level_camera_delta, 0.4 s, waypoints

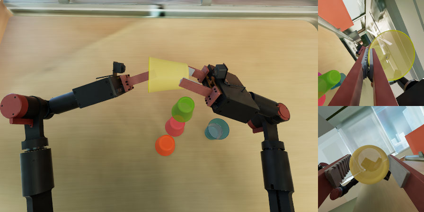R 69 333 191, -93 -32 18, -1 50 87, 57. L -5 363 208, 94 -26 22, -11 -85 -52, 3. Camera 682, 4 94 34, 100 -4 0

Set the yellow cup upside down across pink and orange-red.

R500500500500500500459 L500500500500500500497
